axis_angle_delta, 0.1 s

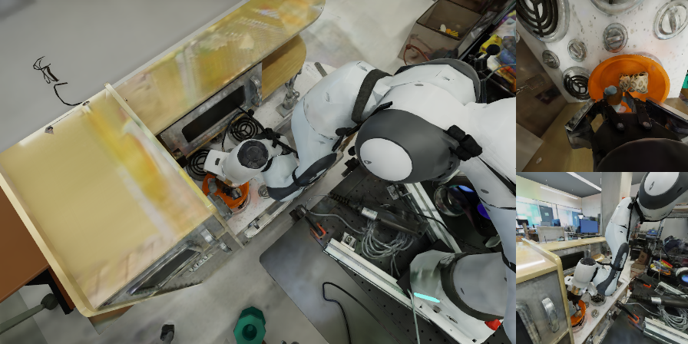R 594 260 64, 26 20 -94, -95 20 -22, 46. Camera 306 333 973, 25 -20 -95, -63 -78 0

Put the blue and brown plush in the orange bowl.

position: 0.2 0.3 -1.1; rotation: 0.81 -0.50 0.29 1.7; gripper: 0.6
